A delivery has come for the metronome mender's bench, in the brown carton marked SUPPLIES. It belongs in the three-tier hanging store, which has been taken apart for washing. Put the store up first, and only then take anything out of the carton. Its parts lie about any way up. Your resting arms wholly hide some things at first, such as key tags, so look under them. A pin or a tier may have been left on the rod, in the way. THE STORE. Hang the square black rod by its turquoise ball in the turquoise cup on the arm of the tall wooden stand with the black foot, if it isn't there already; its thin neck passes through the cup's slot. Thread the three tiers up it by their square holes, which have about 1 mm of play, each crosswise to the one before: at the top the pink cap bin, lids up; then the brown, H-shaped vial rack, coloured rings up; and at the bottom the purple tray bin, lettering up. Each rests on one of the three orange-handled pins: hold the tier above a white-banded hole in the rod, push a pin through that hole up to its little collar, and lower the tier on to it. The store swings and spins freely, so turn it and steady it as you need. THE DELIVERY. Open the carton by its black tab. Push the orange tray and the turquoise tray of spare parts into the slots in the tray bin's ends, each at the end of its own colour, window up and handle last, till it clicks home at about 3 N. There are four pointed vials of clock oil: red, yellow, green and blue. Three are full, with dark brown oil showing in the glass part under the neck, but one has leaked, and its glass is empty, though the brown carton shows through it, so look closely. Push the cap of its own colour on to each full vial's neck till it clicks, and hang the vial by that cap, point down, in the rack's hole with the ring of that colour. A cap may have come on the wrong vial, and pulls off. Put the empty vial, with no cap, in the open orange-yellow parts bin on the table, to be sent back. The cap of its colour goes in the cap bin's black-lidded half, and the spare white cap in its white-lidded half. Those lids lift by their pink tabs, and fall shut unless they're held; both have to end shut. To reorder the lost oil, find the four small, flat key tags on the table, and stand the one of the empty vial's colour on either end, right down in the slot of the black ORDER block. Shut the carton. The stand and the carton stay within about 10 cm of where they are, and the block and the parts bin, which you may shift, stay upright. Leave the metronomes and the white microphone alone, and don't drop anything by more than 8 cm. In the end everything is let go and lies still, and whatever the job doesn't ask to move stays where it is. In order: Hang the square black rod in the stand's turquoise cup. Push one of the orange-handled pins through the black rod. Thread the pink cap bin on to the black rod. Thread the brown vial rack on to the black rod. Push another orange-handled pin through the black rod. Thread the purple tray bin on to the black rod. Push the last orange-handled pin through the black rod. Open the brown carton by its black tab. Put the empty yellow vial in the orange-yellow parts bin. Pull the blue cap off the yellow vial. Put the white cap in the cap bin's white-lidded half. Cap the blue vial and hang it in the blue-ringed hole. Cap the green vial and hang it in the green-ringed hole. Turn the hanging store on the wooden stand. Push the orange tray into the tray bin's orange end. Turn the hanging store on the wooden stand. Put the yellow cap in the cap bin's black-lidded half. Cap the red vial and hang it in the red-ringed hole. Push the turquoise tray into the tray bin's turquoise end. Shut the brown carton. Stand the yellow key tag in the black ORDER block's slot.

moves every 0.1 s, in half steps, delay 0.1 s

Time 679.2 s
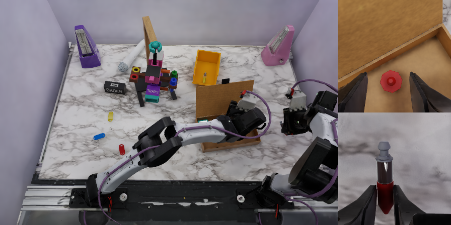C559 R622717363492587549598499519013 L576716379528549583594502467036

L505494503496508498500
L504490504496506498500
L504490506499506497500
L504488506
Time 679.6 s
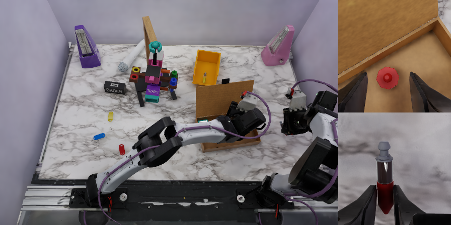C559 R622717362492587549598499519013 L576717379530550581593502464036

L503488508
L502490505
L501494503
hold
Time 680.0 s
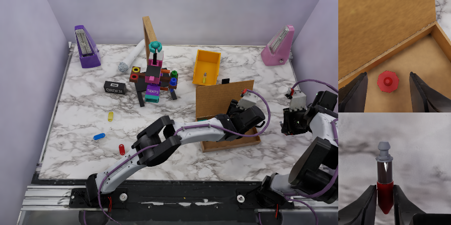C559 R622717362492587549598499519013 L577715380532550580593501463036

L501504498
L499506497
L500504500
L500504500
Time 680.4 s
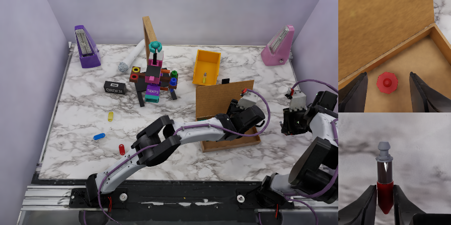C559 R622717362492587549598499519013 L577715380533550580593500462036

L500502500
hold
L500520500499500502500
L498534499
L498546499498500504500
L496550498
L500548500
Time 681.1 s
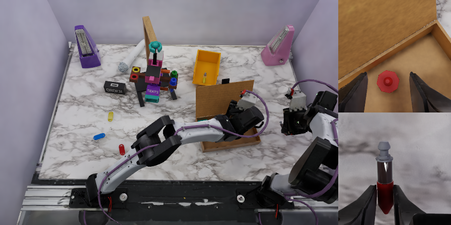C559 R622717362492587549598499519013 L576716379533550580593500462036

L500552500
L498556499497500505500
L498562499496500507500
L496564498496500507500
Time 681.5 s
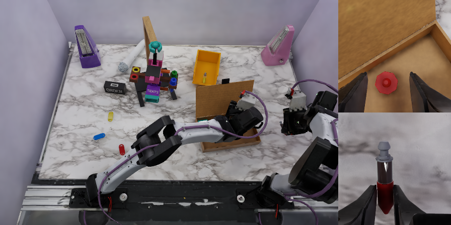C559 R622717362492587549598499519013 L577717380533549581593499462036

L498568499496500507500
L498574499497500505500
L496572498497500505500
L496568498496500507500
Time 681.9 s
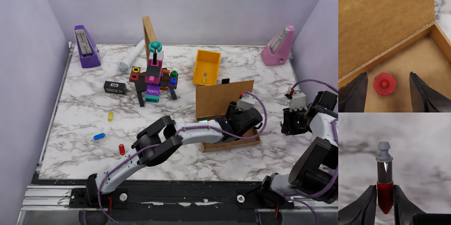C559 R622717362492587549598499519013 L577718380534548581593498462036

L496562498496500507500
L498556499496500507500
L496554498496500507500
L496556498496500509500
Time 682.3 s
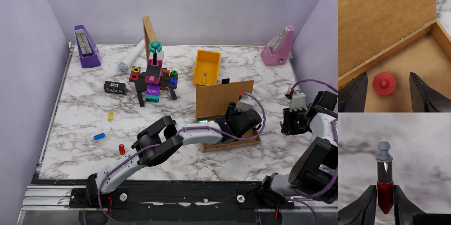C559 R622717362492587549598499519013 L577719380534547581593497462036

L495552497496500509500
L495538497496500507500
L498512499
hold
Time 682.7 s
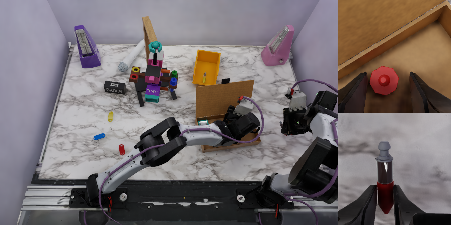C559 R622717362492587549598499519013 L577726379533550580593500462036

hold
L498498499499500502474
L498498499499500502474
L498498499499498502481
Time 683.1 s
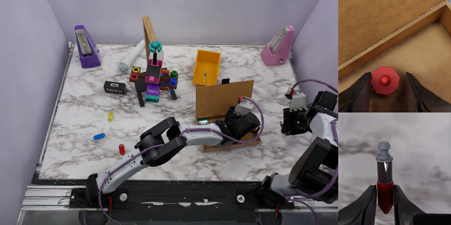C559 R622717362492587549598499519013 L577726379533550580593500462026

L498498499499498502488
L498498499499500502488
L500498500500500500488
hold
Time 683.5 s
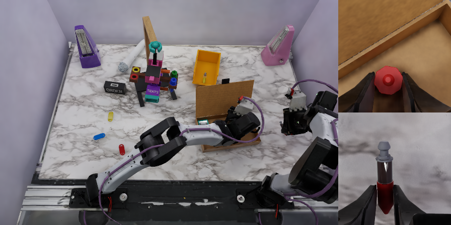C559 R622717362492587549598499519013 L577726379532550580593501462023

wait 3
L502460501
L504424502502500496490
L502418501501500498490
L504416502
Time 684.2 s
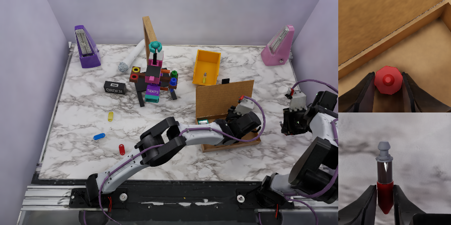C559 R622717362492587549598499519013 L576725379531552580593503462023

L504424502504500493490
L504430502504500491490
L507430504505500489490
L511428505504500487490
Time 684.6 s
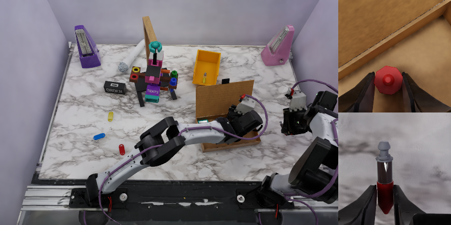C559 R622717362492587549598499519013 L575725379529554579592506462023

L513426506505500485490
L515426505506500483490
L513432504505500485490
L511448505506500487490
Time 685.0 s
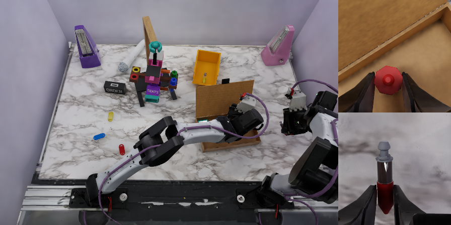C559 R622717362492587549598499519013 L575720379530553579592504462023

L508474502504500493490
L504502502
L502518501
L500518500
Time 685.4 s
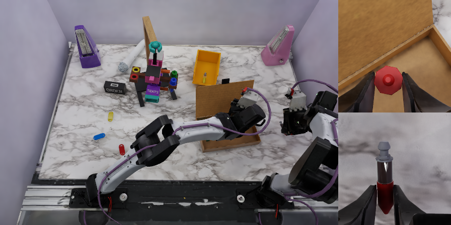C559 R622717362492587549598499519013 L577713379533550580593500462023

L500518500
L500518500
L500520500
L498520499
L498520499
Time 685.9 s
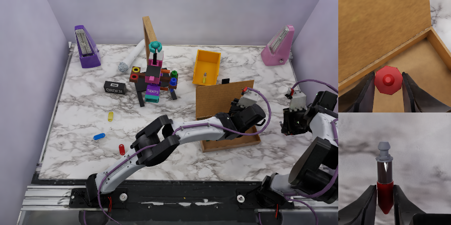C559 R622717362492587549598499519013 L577713380533549580593499462023

L498520499
L498520499
L498516499
L498508499
hold
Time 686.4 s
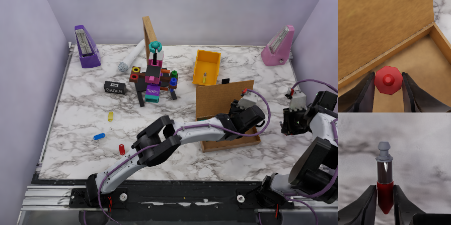C559 R622717362492587549598499519013 L577715379532550580593501462023

hold
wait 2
R472494488505492507490 L482480482501498494490
R444486477509482513490 L466462465502496487490
R424480469512476517490 L452448454504494484490
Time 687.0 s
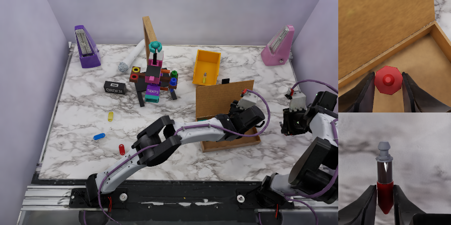C559 R621717361491587549598500519013 L575717379532551580593501462023

R418464477518470518490 L454402453506494474490
R416460485522466518490 L467366454510494462490
R422462490522466518490 L470366458510494462490
R420462489524464519490 L462378459508494466490
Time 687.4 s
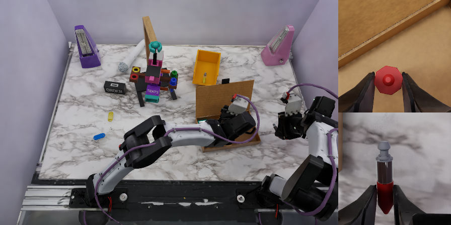C559 R611713357481582554596503528013 L566712372533550580593498464023

R419460489526464520490 L456396458508494470490
R420462489524464519490 L454414457505496476490
R419460489525464521490 L451414455505496476490
R419458489525464521490 L451410455504496475490
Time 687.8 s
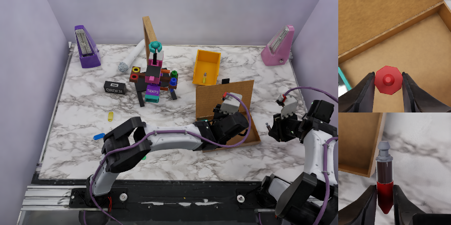C559 R603707356470575559591505540013 L560700366537544582593488465023

R421462488523464521490 L450414457503496477490
R418458486524464519490 L446414455504496478490
R418456486526464520490 L441422453503496481490
R422458486523466521490 L438436454501496485490
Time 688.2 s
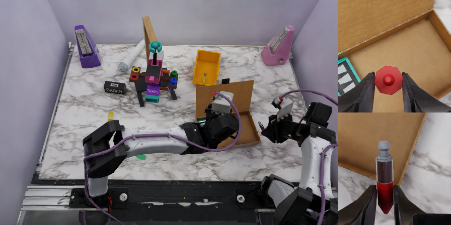C559 R593702354457566562585506552013 L553688361540539583591480465023

R423454489525466521490 L438434454501496485490
R421452492527466522490 L436436453501494485490
R423454493527468522490 L436444455501494489490
R424450491528468521490 L436444455501496489490
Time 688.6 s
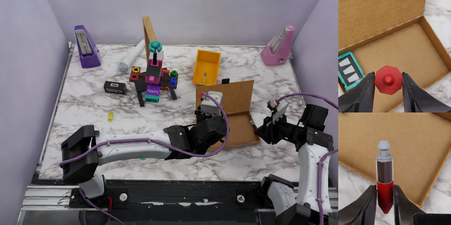C559 R584697352445556562577505564013 L546677354543533584589471466023

R425446494530468521490 L433446455501496489490
R431446495528468521490 L434452458501496489490
R429448494527468522490 L433450455501496489490
R428446493527468522490 L433450455501494489490
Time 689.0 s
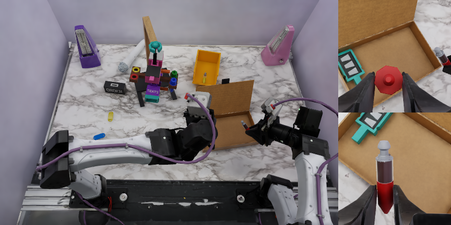C559 R574692350434546559568503574013 L538666348545528585587464466023

R430448492528470521490 L436456457500494491490
R434446494527472518490 L437454460500494491490
R443446498527476518490 L439452465500494491490
R444448501526476515490 L439444465499494488490
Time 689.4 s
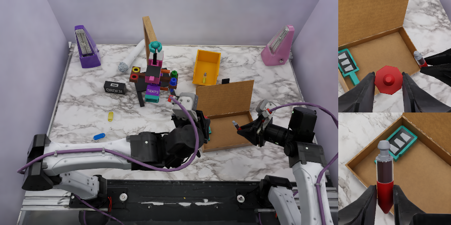C559 R565686348424535554558499582013 L531656342547523585583457466022

R456458503522482513490 L452450471500496491490
R445450499526478515490 L465464485
R435440497530474517490 L479484498500498500490
R443446498528476516490 L487500500
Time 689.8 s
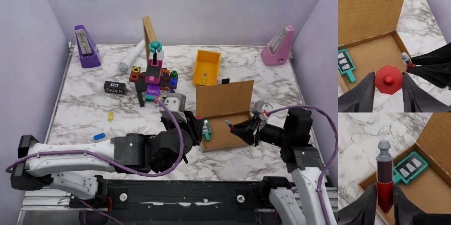C559 R557682346416526548549495587013 L526649338547520586581452466023

R439442501530476517490 L489502499499500506490
R435444506530478517490 L490502497
R444450505524482514490 L491500500
R438444503528478516490 L492498498
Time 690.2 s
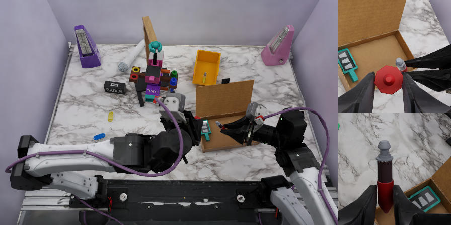C559 R547677344408515537535489593013 L525650338547520586582453467023

R445442506530482517490 L494498499
R448446505530484517490 L495496497
R462444504529488514490 L496498500
R484442510528494512490 L497496501
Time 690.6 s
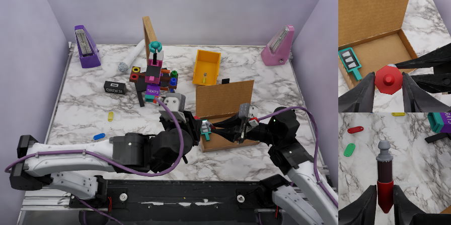C559 R539672342404507526525483595013 L525650338546522586583455467023

R496450512523500507490 L504506502
R499460511519500507490 L509514500
R498464508515500505490 L513522500500502500490
R498464508515500505490 L516528499
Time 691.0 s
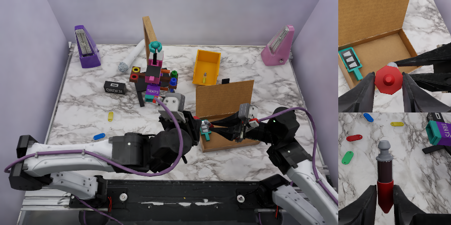C559 R538670342403504525524479595013 L524650338546521586583454467023

R498466508513500504490 L518534500
R498466508513500504490 L520538501
R499468506513500504490 L521538502
R500474504512500504490 L520534501
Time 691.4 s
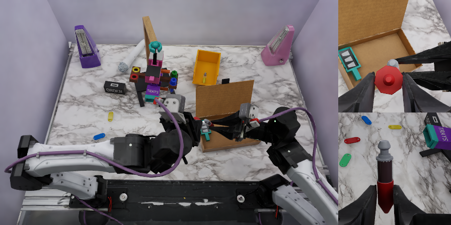C559 R538668343403502525524477594013 L525651338547521586582454467023

R499484502508500502490 L520530501
R500492500 L521526502500502500490
L519526503
L517526502
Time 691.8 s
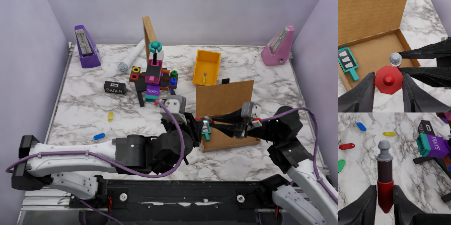C559 R538665343403500526525474593013 L526652338547520586581453467023

R500504500 L515528501
R498504499 L513528502
R498506499 L513530502
R498504499 L513530502499502506490
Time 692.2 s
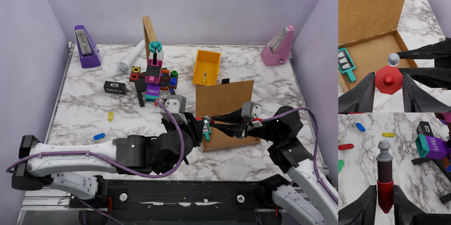C559 R538665343403500526525473593013 L526652338547520586581452467023

R500506500 L511526501499502506490
R500504500 L508514502
R500504500 L503504499
R500504500
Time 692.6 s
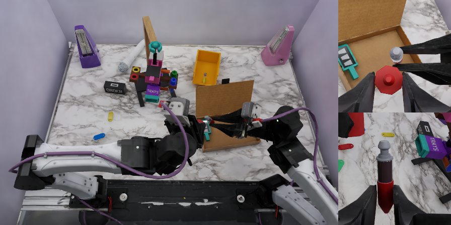C559 R538665344403500526525473593013 L528655338547521585582454466023

R500504500
R500504500
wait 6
L495482506
L490464511502500501490
L493458519
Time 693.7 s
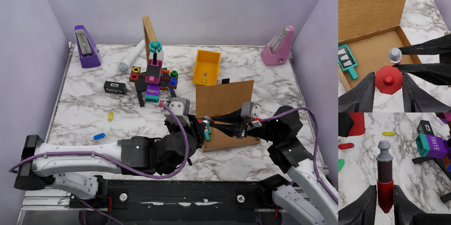C559 R538665344403500526525473593013 L528655338547521585582454466022

L499454524
L509458527502502496490
L518468527500502496490
L520488519500504500490
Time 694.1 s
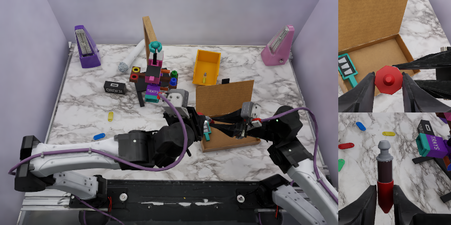C559 R538665344403500526525473593013 L527650342547520586582454466023

L519496512
L516500504501502498490
L512502504499502497490
L512510504
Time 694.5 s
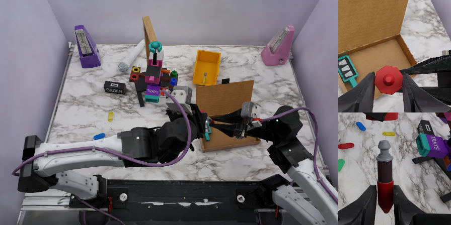C559 R538665344403500526525473593013 L529651344547521585582455466023

L512514504
L513518504499498497490
L513514504
L512508504
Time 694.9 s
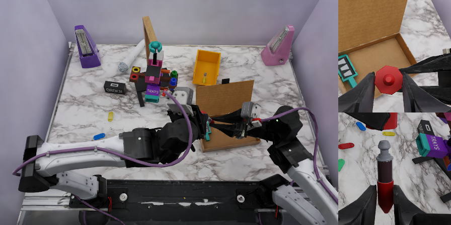C559 R538665344403500526525473593014 L530653344548522585582455465022

L507502504
L505498503
L504500504
L503500504
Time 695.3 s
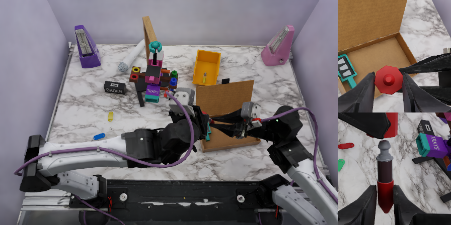C559 R538665344403500526525473593014 L531653344548521585582455465022

L503500504
hold
hold
hold
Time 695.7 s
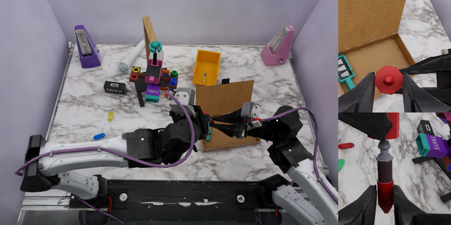C559 R538665344403500526525473593014 L531653344548521585582454465023

hold
hold
hold
L496502503
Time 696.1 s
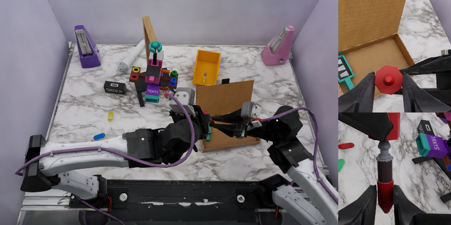C559 R538665344403500526525473593014 L531653344548521585582453466022

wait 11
L503500499
L504504500499500502490
L506508501
L507510499
L509514500500500504490
L511518501
L511516501
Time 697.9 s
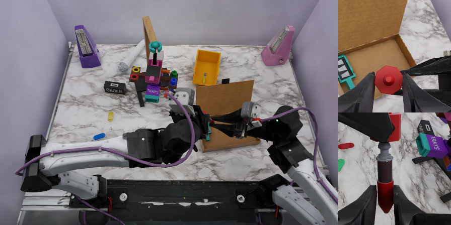C559 R538665344403500526525473593014 L531654344547521586582454466022

L509516500
L507512499
L507512499
L507512499
L507512499
L507512499
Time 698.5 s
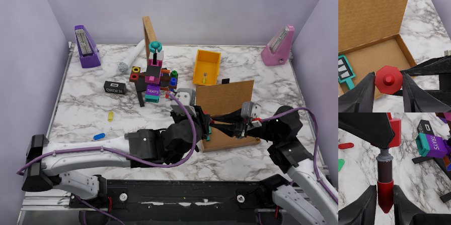C559 R538665344403500526525473593014 L532655345547521586582454467022

L504508500
L503506499
L502504496
L502504496
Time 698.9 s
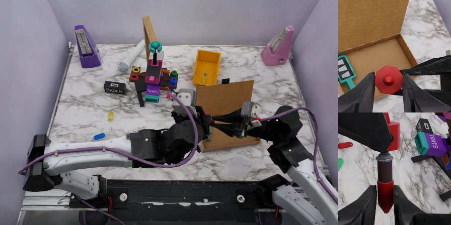C559 R538666344404501527526474593014 L532656345546522586583455467022

L501504498
L501504498
hold
L501504498
hold
L504506500
L507510499
L509514500
L511516501
L511514501
R500496500 L512514499
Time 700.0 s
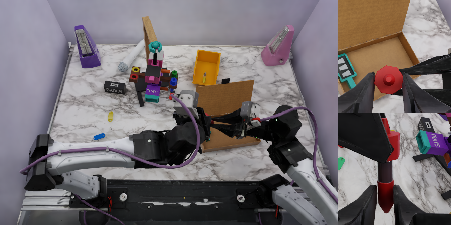C559 R538666344404501526525475593014 L533658345546522586583455467022

R501496498 L512510499
R499496497 L512510499
R499494497 L510510498
R499494497 L511510496
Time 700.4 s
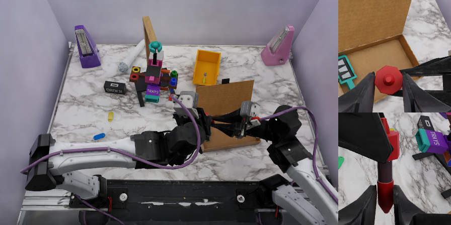C559 R538667345404502527526475593014 L533658346545521587583455468022

R497494496 L509508496
R497494496 L509510496
R497494496 L508508497
R499494497 L508510497498504504490
R499494497502498501538 L508510497498504504490
R499494497502498501538 L509508496498506504490
R499496497502498501532 L509508496
R503502508 L499494497
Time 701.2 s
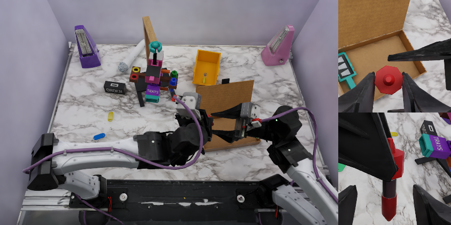C559 R537665343403500523523473594049 L535661345546523586584456467022

R505506512496508498500 L493484501
R505506512496508498500 L493482501
R505506512496506498500 L492484503
R504506509496506498500 L492484503
R504506509496506498500 L492484503
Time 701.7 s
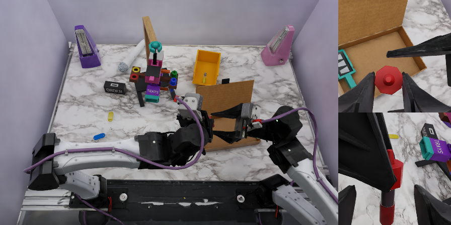C559 R537665343403500523522473594050 L536661345547524585583457466022

R530506495495504497500 L495488502
R558510482494500499500 L496494503
R554508478
R531504473499492502500
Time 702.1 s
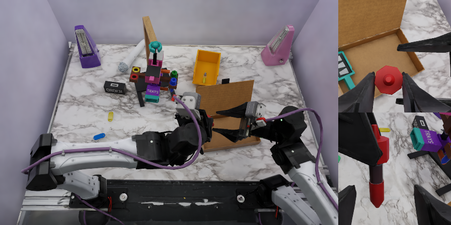C559 R543664345405500531530472591050 L535660345548523585583456465022

R503512472496486500500
R471522495490492502500 L473496513500500504490
R448524514487502503500 L445494524498502508490
R429528530487508504500 L420492534498504513490
